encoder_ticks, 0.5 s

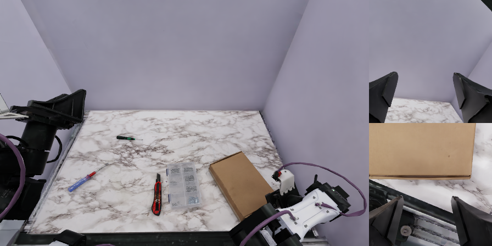R joints -66 60 44 -74 -36 -90, 122 -401 114, 53 24 -81, 40 -92 -1, 70. L joints -17 42 59 13 -7 -28, 258 234 522, 86 -14 48, -38 -80 45, 80. Camera -126 -44 816, 70 -3 -71, -2 -100 2
1296,2727,2544,1209,1639,1029,70,1855,2525,2719,2195,1973,1728,80

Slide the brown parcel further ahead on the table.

1285,2739,2398,1370,1632,1033,70,1855,2525,2719,2195,1973,1728,80
